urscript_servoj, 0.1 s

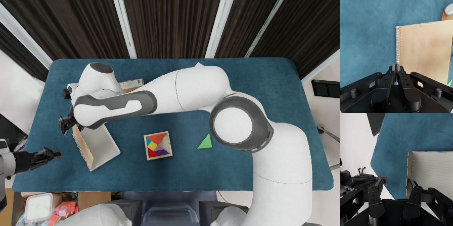R joints 6 61 60 -94 -13 143 -28, 346 407 149, -39 54 -74, 44 -60 -67, 50. L joints 29 -2 30 -157 -43 132 14, 250 479 97, 34 -45 -83, 46 -68 56, 2. Camera 123 11 856, 40 0 -92, 2 -100 0
servoj([0.1078, 1.0601, 1.0548, -1.6481, -0.2260, 2.4901, -0.4819]) # right
rq_move(104) # right
servoj([0.4997, -0.0391, 0.5195, -2.7360, -0.7514, 2.3068, 0.2511]) # left
rq_move(250) # left

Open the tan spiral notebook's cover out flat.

servoj([0.1996, 1.0881, 1.0313, -1.5488, -0.2273, 2.4643, -0.4525]) # right
rq_move(139) # right
servoj([0.5635, -0.1962, 0.5417, -2.8092, -0.5700, 2.2520, 0.1354]) # left
rq_move(254) # left
